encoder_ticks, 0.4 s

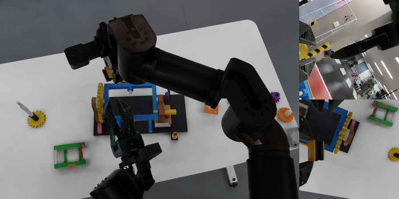R joints -95 -12 89 -70 -9 42 75, 585 10 262, 12 17 -98, 96 24 16, 40. L joints -16 16 -60 -114 1 41 66, 495 21 235, 98 15 8, 17 -85 -49, 25. Camera 149 -28 1099, 36 -7 -93, -18 -98 0
966,1907,3060,1247,1944,2527,2898,40,1865,2226,1367,754,2060,2517,2799,25

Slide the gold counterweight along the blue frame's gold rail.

967,1907,3112,1266,2009,2343,2880,27,1966,2307,1474,521,2210,2600,2728,25
